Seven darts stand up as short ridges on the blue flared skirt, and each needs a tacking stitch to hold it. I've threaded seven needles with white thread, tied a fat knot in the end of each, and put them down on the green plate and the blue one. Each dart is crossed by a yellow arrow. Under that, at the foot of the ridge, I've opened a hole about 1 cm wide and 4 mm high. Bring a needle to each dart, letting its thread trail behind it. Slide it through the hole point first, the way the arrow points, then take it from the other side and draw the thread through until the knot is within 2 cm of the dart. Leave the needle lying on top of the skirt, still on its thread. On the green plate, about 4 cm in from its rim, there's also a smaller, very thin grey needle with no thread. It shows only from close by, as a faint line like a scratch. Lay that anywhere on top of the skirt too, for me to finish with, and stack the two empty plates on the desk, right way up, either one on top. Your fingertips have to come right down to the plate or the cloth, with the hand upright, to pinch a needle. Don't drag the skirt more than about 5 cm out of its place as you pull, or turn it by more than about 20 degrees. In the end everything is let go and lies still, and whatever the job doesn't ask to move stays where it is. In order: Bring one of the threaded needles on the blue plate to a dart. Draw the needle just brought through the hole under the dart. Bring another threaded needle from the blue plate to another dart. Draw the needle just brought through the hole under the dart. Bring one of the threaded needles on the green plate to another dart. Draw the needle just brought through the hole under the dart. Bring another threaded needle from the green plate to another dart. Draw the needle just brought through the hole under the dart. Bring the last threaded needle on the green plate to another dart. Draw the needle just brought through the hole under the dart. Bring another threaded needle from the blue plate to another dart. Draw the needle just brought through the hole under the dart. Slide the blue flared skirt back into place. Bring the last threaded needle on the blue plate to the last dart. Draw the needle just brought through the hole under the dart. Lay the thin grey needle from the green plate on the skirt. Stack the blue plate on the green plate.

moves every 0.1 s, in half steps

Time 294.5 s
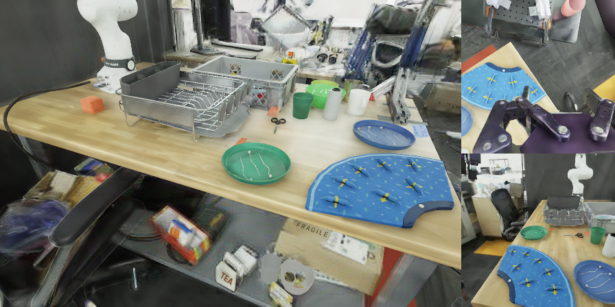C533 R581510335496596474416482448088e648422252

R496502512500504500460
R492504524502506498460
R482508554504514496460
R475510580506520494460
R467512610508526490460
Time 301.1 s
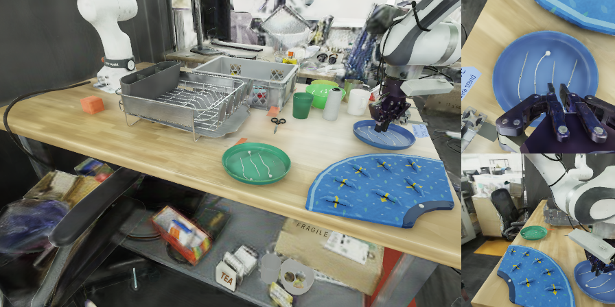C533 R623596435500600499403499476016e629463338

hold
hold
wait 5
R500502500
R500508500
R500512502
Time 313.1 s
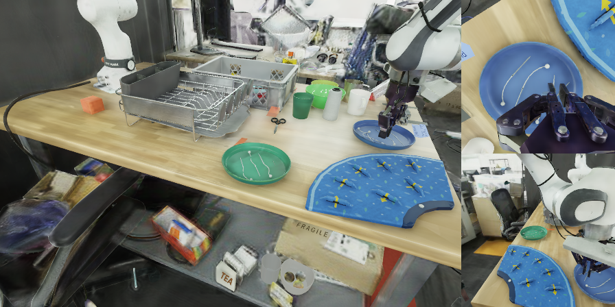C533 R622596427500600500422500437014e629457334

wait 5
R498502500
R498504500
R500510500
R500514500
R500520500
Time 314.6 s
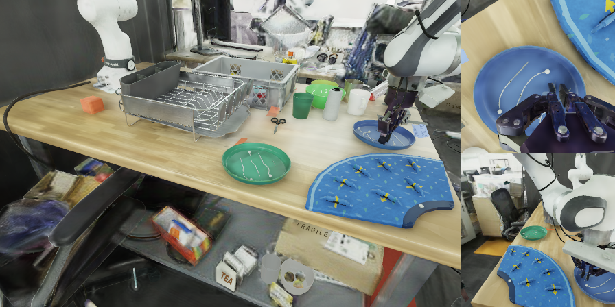C533 R623600426501600498422499437014e629460336

R498516510
R498512510
R498510510
R498508510
R498506510
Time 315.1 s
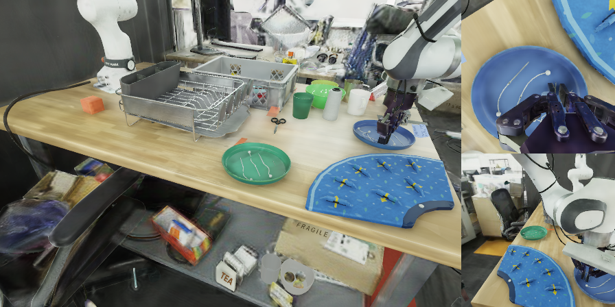C533 R623602426501600498422499437014e629461336

R498504510
R498504508
R498504506
R498504502
R498504500
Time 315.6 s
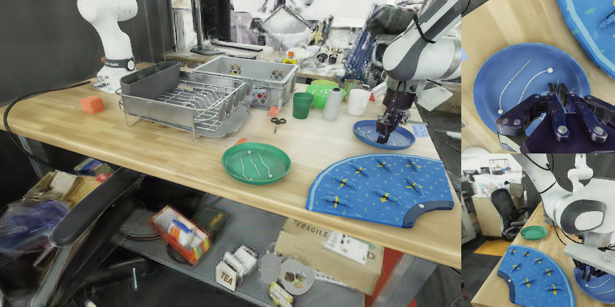C533 R623602427501600500422501437014e629461337

R500504498
R500504498
R500504498
R500504498
R500504498
R500504498
R500504496
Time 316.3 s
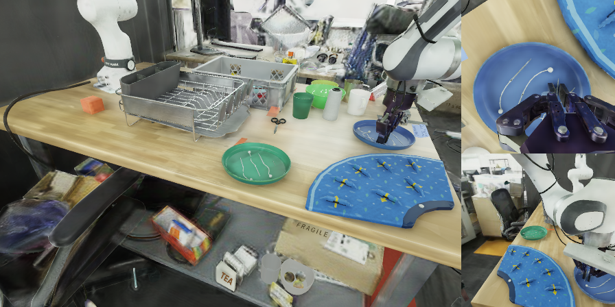C533 R622602427500600500422500438014e629461337

R500504496500500500486
R500504496500500500486
R500504496500500500489
R498504494
R498504494
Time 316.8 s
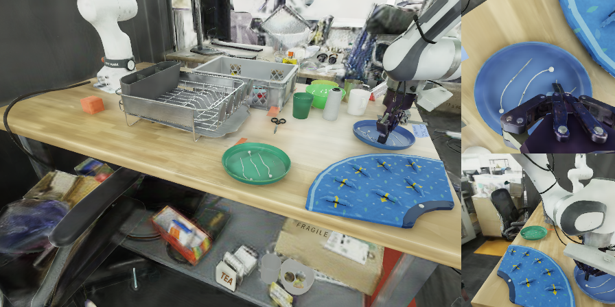C533 R623602428500600501422501438001e629461337

R498504494
R498502494
R498500494
R498496494
R500492494498502500500
R500492496498512500500
R502492496498522500500
R506492498498536500500
R508492500498546500499
R510492502498548498500
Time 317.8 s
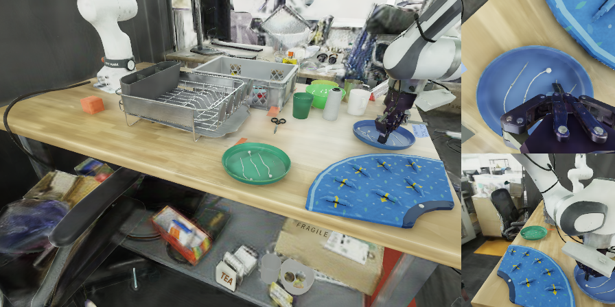C533 R623602428498600500413499451001e629461337

R512492502498550496500
R512494500498540496500
R510494496498532496500
R510494494498520496500
R510496490498514496500
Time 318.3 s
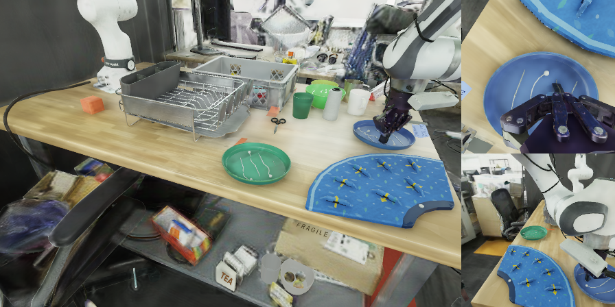C533 R624602428498600500405498469001e628462337

R510496488498508496500
R510496486498506494500
R510496486498504494500
R510496486498504494500
R510496486498504496500
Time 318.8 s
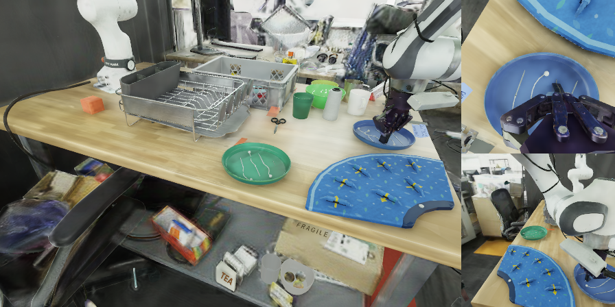C533 R624602428498600500404498471001e627462337

R510496486498504496500
R510496486498504496500
R508496486
R508496486
R508496486
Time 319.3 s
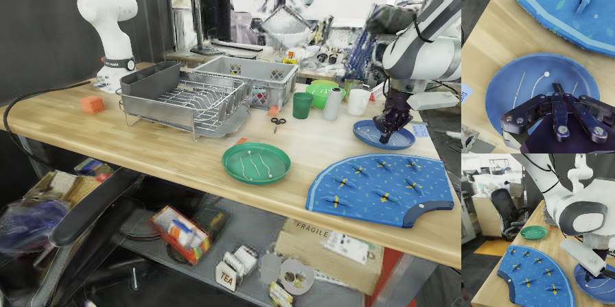C533 R624602428499600500404499472001e627462336

R508496486
R506496488
R506496488
R506496488
R504496490498502498515
R502496494498502498515
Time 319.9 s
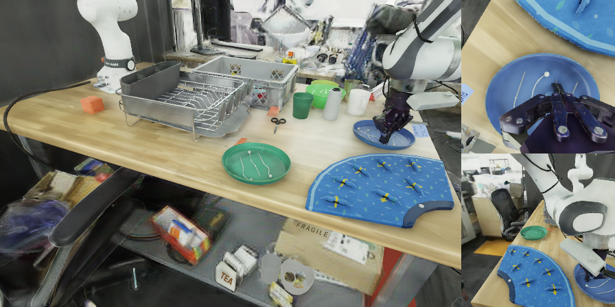C533 R624602428499600501404499472008e627461336

R502496496498502498513
R504494496
R506488498
R504482498
R502476504
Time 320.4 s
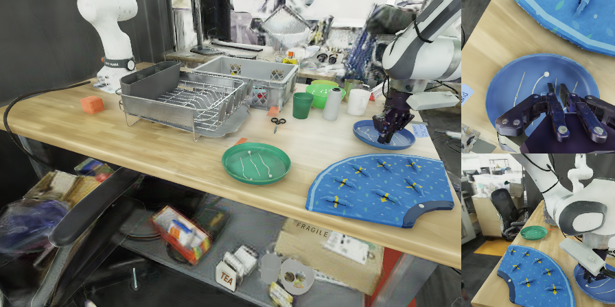C533 R624602428499600501404500473016e627461336

R498468510
R494466518498498498500
R490462526
R488464532
R488470534
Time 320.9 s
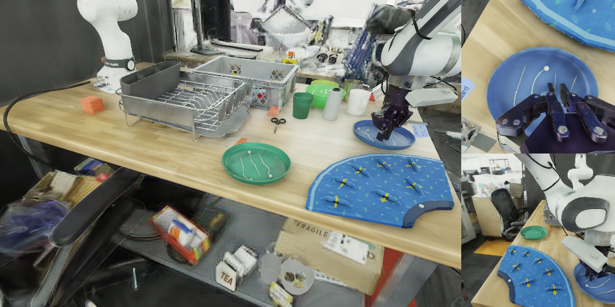C533 R623599430499600501404499472016e626461336

R492476532
R494482528498498498500
R496486522
R498488518
R500488514
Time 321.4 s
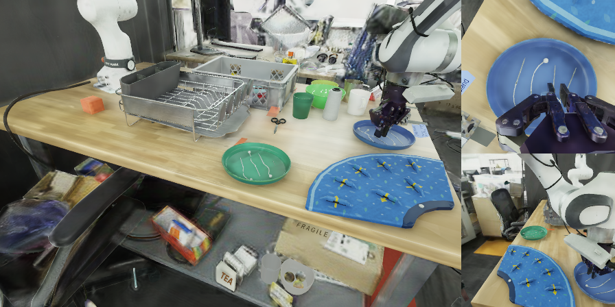C533 R622598432499600501404499472016e626462337

R500488514
R500486514
R500486514
R500486512
R500492508
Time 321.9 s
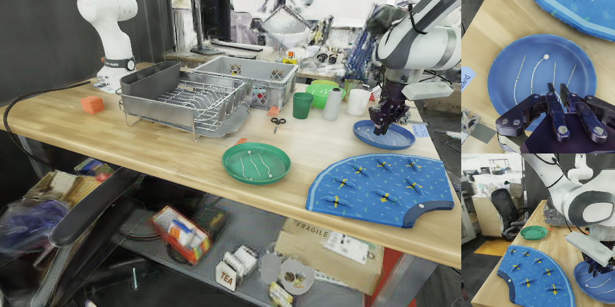C533 R622597434499600500404499471016e626463337

R502496504
R502502500
hold
hold
hold
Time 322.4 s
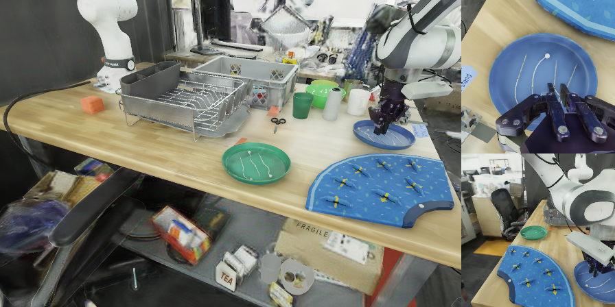C533 R622597434500600500404500471016e626463337

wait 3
R498500500
R500502500
R500506500
R500512500
R500516500
R500520502
R500522504
R498520506
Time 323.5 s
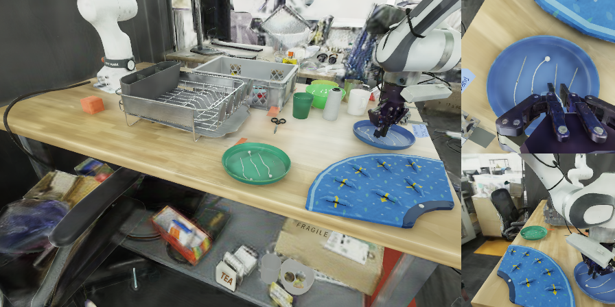C533 R623599433500600499404500471016e626464338

R498518508
R498516508
R498512508
R498510508
R498506508
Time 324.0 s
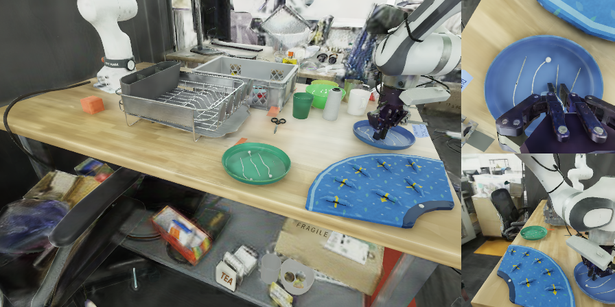C533 R623601433501600498404500471016e626466338

R498506508
R498504508
R498504506
R498504504
R498504502
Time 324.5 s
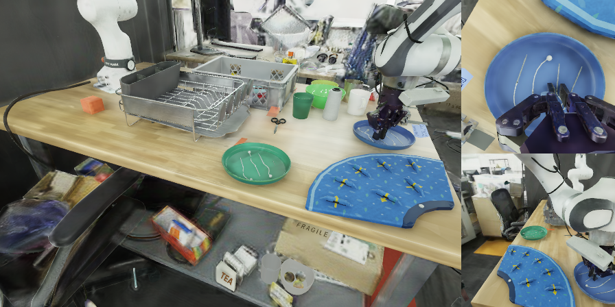C533 R623602434501600500404501471016e626466339

hold
hold
hold
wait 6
R498502498500498500484
R498502498500498500484
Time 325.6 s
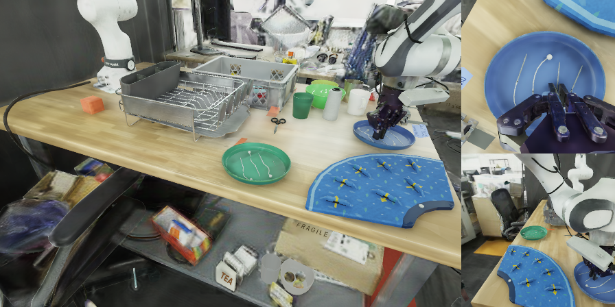C533 R623602434500600500404500471013e626466339

R498502498500498500488
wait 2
R500504498
R500494498
R500486498
R500462498
R500440498
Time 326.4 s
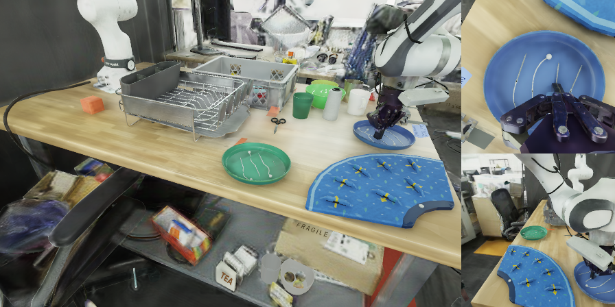C533 R622601435500600500404500471001e626465338

R500412496
R500388494
R500380482496494500499
R500382470496490498499
R492402442496472498499
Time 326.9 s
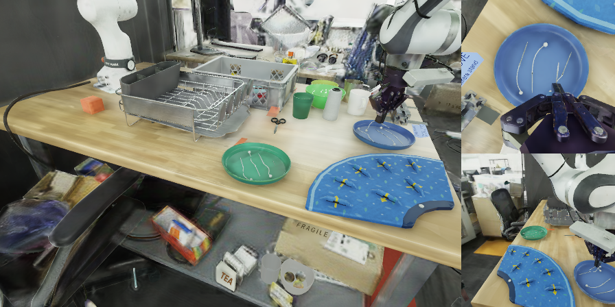C533 R621589437499600502405499470001e626460335

R481424418496454496499
R467448386496430496499
R455464366498414496499
R449470354500402498499
R449472346502394498499
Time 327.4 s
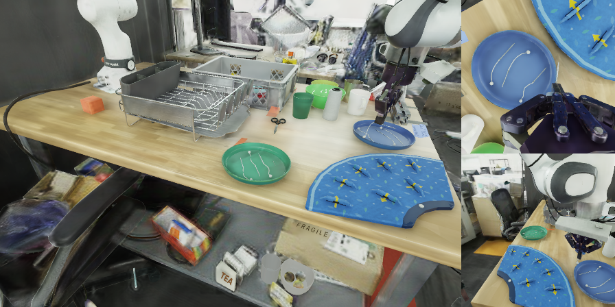C533 R611583421498600500430499429001e627448326

R457472350502396500499
R465470356504400500499
R485478380504418500499
R503486400504434498499
R525498430504456498499
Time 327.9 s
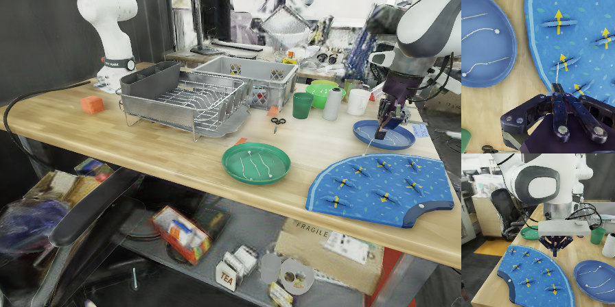C533 R602584400496600499477498403001e628440318

R542510454504474498499
R552518472502486498499
R554526482502492496499
R548532488
R542538492
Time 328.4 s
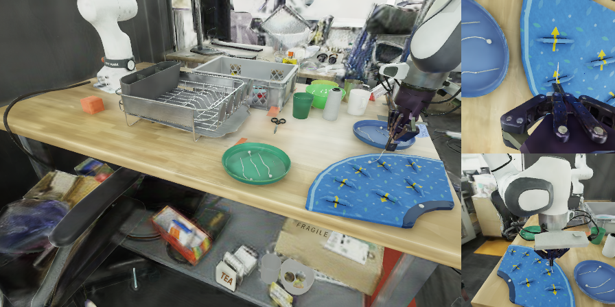C533 R609590395497600499484499401001e631440319

R534538496
R528536498
R522524500
R516516502
R514504504
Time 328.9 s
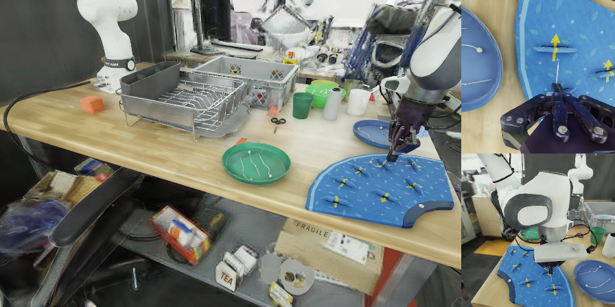C533 R611597394497600499484499401001e631443323

R514496506
R514492508
R514490508
R512490506
R508492504
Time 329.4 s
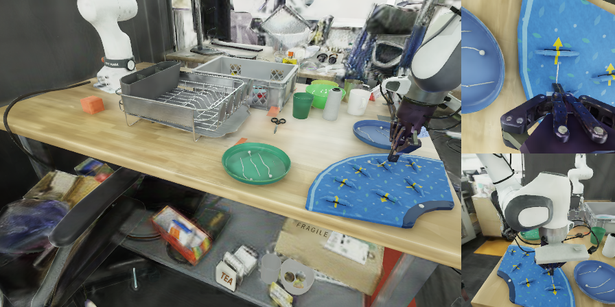C533 R613597395498600500485500401001e631444323

R504492502
R500492498
R498494498
R498494496
R498496496
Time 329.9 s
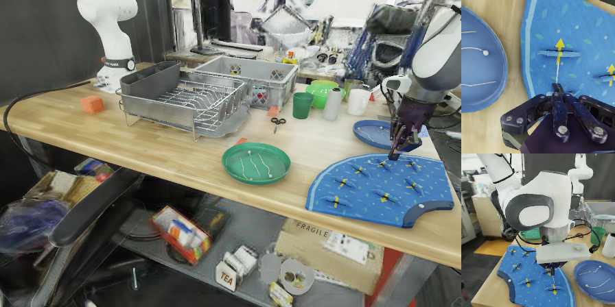C533 R613596396498600501485500401001e631443323

R500498494
R500498494
R502500494
R502500494
R502500494
R502500494
R500498496
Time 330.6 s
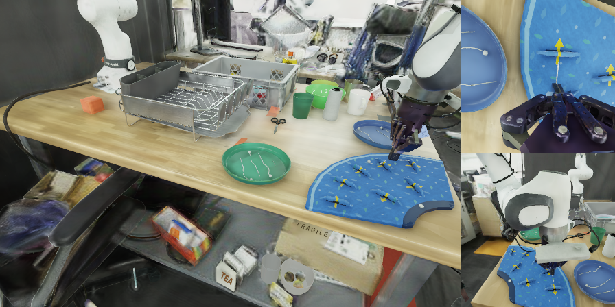C533 R613596395498600500486500401001e631443323

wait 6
R500504500
R500504500
R500508500
R500510502
R500514502
R500518504500502502499
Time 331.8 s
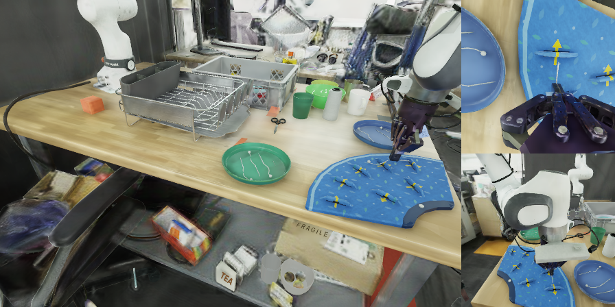C533 R613596394498600500486500401001e631443322

R500520504
R500522506
R500524508
R500526508
R498524510
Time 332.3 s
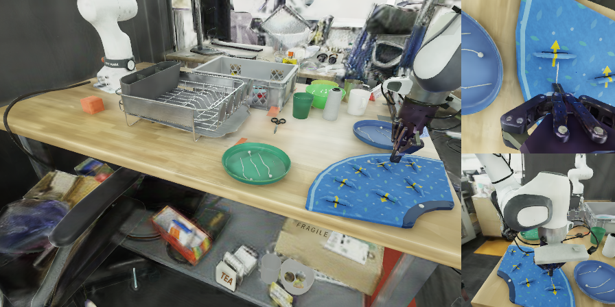C533 R613597394498600499486499401001e631443323

R498522512
R498520512
R498520514
R498520514
R498518514
R498514514
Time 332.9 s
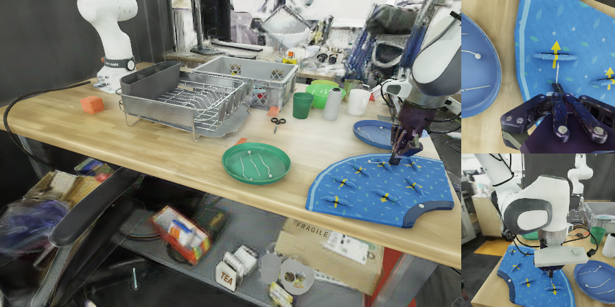C533 R613599394498600499485499401001e631444324

R498508512
R496502508
R500500500
R500500500
hold
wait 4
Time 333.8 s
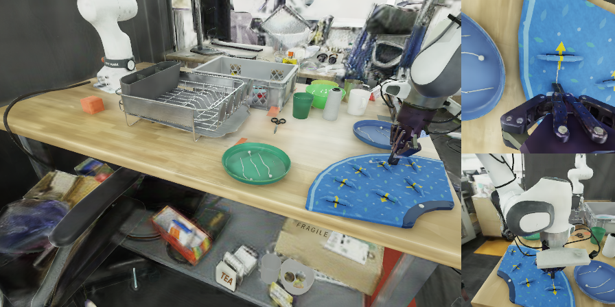C533 R614600395498600500484500401001e631445325

hold
R498504498
R500506496
R502506494
R508506494
R512506492
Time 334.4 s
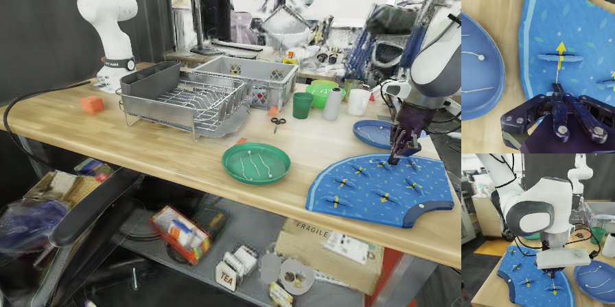C533 R614600395497600500485500401001e632445325

R518506492
R524506490
R528504488
R530504486
R532506484
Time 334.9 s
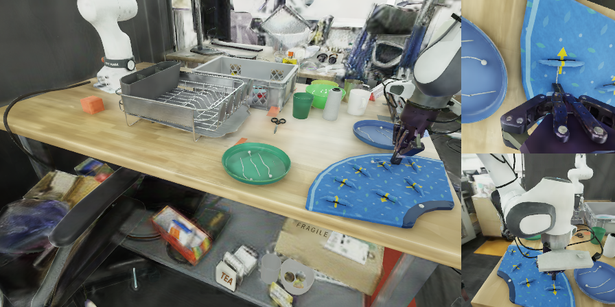C533 R616600396497600500485500401001e633445325

R534506484
R534504484
R538502484
R542500484
R542500482
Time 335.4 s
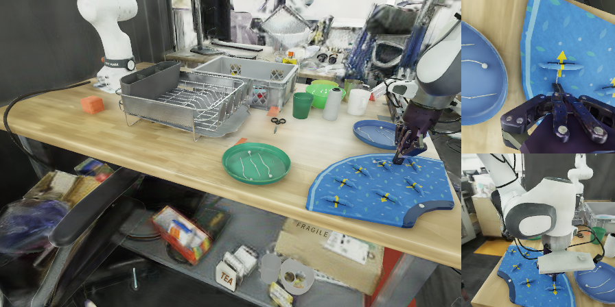C533 R617600396496600500485500401001e634445325

R540502482
R534502482
R528500482
R526498484
R524496484
R524496484
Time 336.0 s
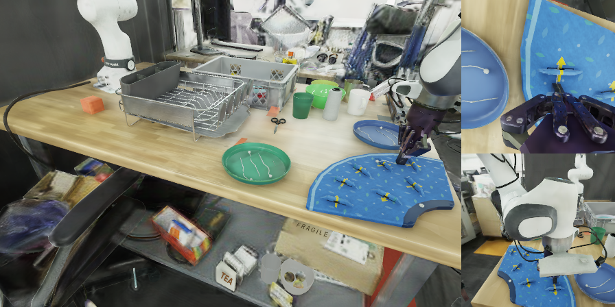C533 R619600396496600500485500401001e635445325

R524496484
R524496484
R524494484
R500500500500500500499
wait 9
R502498500
R504494498
R508494496
R510494494500500498499
R514494492
R518494490500500496499
R522494488
R524494486
R524494486
R526494484
R526494484
R526496484
R524496484
R524496486
R524496486
R524496486
R524496486
R524496486
R524496486
R524496486
R524492486
R524490486
R524490486
R524490486
R524490486
R524490486
R524492486
R524492486
R524492486
R524492486
R524492486
R524494486
R524494486
R524494486
R524494486
R524494486
R524494486
R524494486
R524494486
R524494486
R524490486
R524488486
R524488486
R524488486
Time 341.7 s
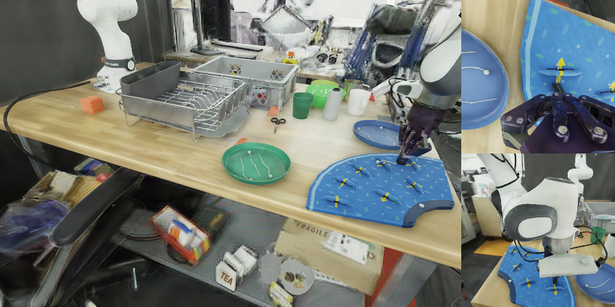C533 R620600396496600500484500401001e636445325

R522488486
R520488486
R520490486
R516490486
R508490488
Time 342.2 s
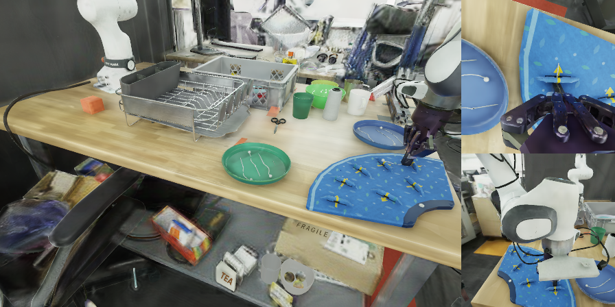C533 R623600394497600500484499401001e636444324

R500492494
R496492498
R494496502
R494498502
R494500504
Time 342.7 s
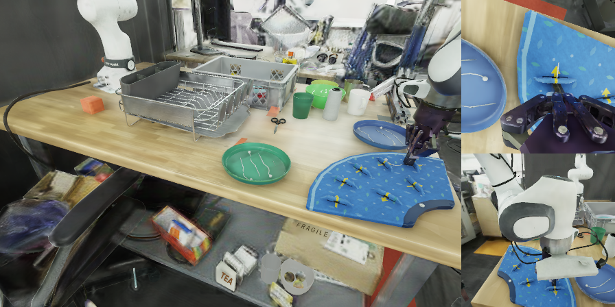C533 R623599393497600500485500401001e636443323

R496500502
hold
hold
hold
hold
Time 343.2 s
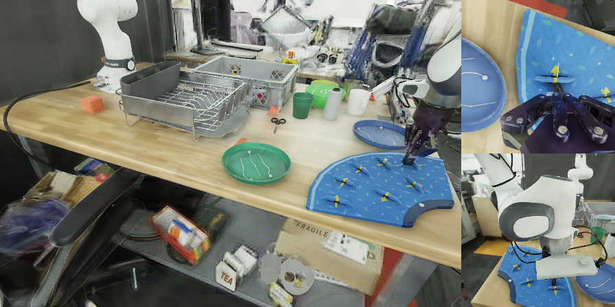C533 R622599394497600500485500401001e636443323

hold
hold
R500500502500500500515
R500500502500500500515
R502496502500500500513
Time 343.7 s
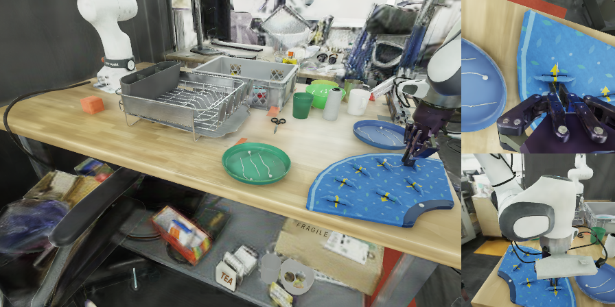C533 R622598394497600500484500401014e636443323

R500492502
R502486500
R502480498
R510480494
R518480490496500498500
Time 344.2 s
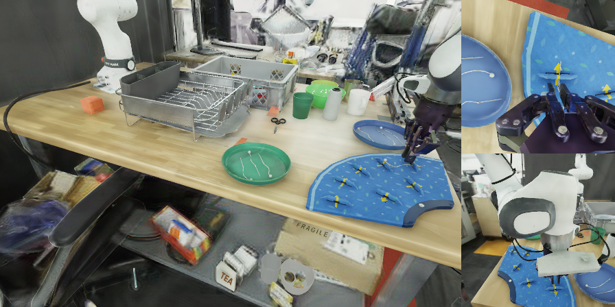C533 R623596395498600502484502401016e636442322

R530486484
R538492480494498496500
R540498478494498496500
R542502478494498498500
R534508480
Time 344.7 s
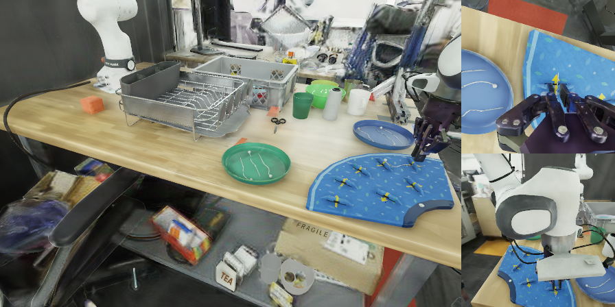C533 R629595394500600501483501401016e637441321

R526510482
R518512486
R510516488
R506516492
R504516494
